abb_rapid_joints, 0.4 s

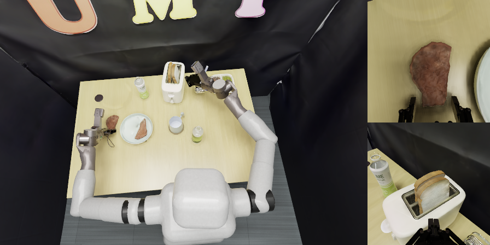R joints 71 25 -70 -61 59 28 16, 688 -22 220, 62 63 -47, 72 -70 0, 0. L joints -12 63 13 -83 -46 59 -19, 473 488 26, 46 -8 -89, -16 -99 1, 60. Camera 29 38 1234, 35 -2 -94, -8 -100 -1
T_ROB_R: MoveAbsJ [71.2,25.5,-69.8,-61.0,58.7,27.6,16.1], vmax, fine, tool0;
T_ROB_R: g_MoveTo 0.0;
T_ROB_L: MoveAbsJ [-12.0,62.6,13.1,-83.5,-46.0,58.6,-18.8], vmax, fine, tool0;
T_ROB_L: g_MoveTo 60.0;

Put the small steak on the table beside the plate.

T_ROB_L: MoveAbsJ [-12.2,64.4,10.1,-94.7,-61.3,68.3,-3.7], vmax, fine, tool0;
T_ROB_L: g_MoveTo 60.5;
